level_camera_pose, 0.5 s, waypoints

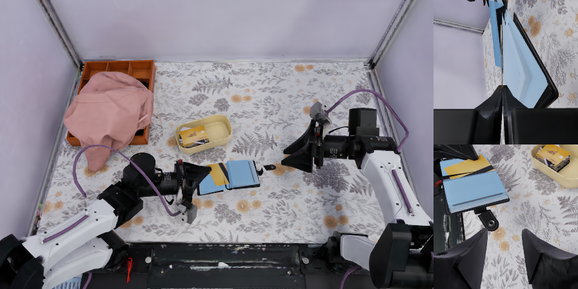R 171 755 400, -96 22 20, 26 33 91, 41. L -38 787 369, 96 22 16, -13 90 -42, 0. Camera 964, -1 87 50, 100 2 0
R543689350404522520526533591041 L490697342596522516487590458000

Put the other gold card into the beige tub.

R542687350403517517524568569041 L493695334597522505482587454000
